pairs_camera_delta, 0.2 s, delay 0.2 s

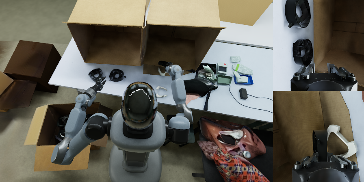R 276 -237 1417, -5 -30 95, -31 91 27, 21. L -260 -99 1257, 37 -57 74, 3 -78 -62, 34. Camera 1242, 1 -46 -89

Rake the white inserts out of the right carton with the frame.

R: position x=-58 y=+70 z=-39 rotation rx=-1.1 ry=-0.9 rz=-0.8 grip=-21 | L: grip=+1
